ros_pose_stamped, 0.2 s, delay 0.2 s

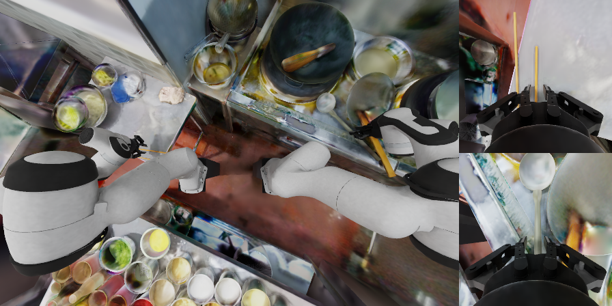R 220 -681 43, 28 19 -94, 56 -83 0, 40. L 113 545 40, -1 -1 -100, 99 -13 -1, 30. Camera -8 -32 864, 12 7 -99, 1 -100 -7
right_pose: {position: {x: 0.2202, y: -0.6813, z: 0.0431}, orientation: {x: -0.942, y: -0.290, z: -0.162, w: 0.052}}
right_gripper: {position: 0.0401}
left_pose: {position: {x: 0.1134, y: 0.5449, z: 0.0403}, orientation: {x: 0.750, y: 0.661, z: -0.009, w: 0.002}}
left_gripper: {position: 0.0300}

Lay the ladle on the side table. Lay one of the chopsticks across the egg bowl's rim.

right_pose: {position: {x: 0.2322, y: -0.6773, z: 0.0086}, orientation: {x: -0.942, y: -0.288, z: -0.164, w: 0.052}}
right_gripper: {position: 0.0403}
left_pose: {position: {x: 0.1108, y: 0.5455, z: 0.0227}, orientation: {x: 0.753, y: 0.658, z: -0.008, w: 0.001}}
left_gripper: {position: 0.0301}
